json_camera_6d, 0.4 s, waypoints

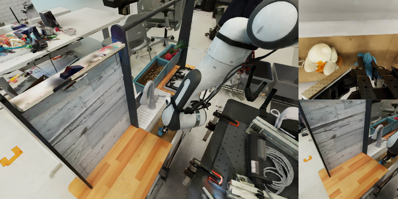R 88 177 873, -24 65 72, -50 55 -67, 13. Camera 800, 0 -70 -71
{"arm": {"position": [0.088, 0.177, 0.873], "rotation": [0.831, 0.521, -0.196, -0.502, 0.548, -0.669], "gripper": 0.013}}

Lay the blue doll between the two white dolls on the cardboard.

{"arm": {"position": [0.086, 0.180, 0.878], "rotation": [0.833, 0.525, -0.175, -0.491, 0.555, -0.672], "gripper": 0.000}}
